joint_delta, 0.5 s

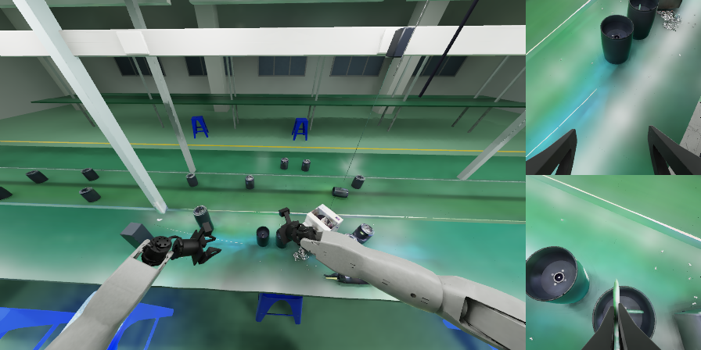R joints -37 -43 68 109 -79 -33 -42, 557 -36 142, 62 30 -72, 43 -90 -1, 4. L joints -16 45 2 -117 13 34 51, 458 254 186, 40 -64 -65, -84 -53 0, 59. Torso joints -255. Base. Camera 156 58 789, 79 0 -62, 0 -100 0

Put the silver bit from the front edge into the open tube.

R500497498500502498498496 L500500500500500500500501
